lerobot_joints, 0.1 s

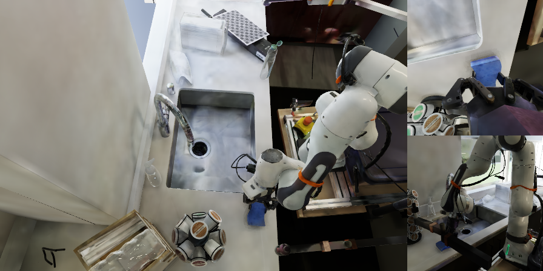R joints 28 3 14 -157 62 166 -90, 314 267 25, 1 32 -95, -95 30 9, 65. Camera 555 485 1162, -2 -45 -89, -100 3 0
{"j1.pos": 28.5, "j2.pos": 2.9, "j3.pos": 13.6, "j4.pos": -157.4, "j5.pos": 62.0, "j6.pos": 166.5, "j7.pos": -89.9, "grip.pos": 74}

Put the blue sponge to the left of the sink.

{"j1.pos": 28.9, "j2.pos": 3.3, "j3.pos": 13.5, "j4.pos": -157.0, "j5.pos": 62.8, "j6.pos": 166.8, "j7.pos": -90.7, "grip.pos": 29}
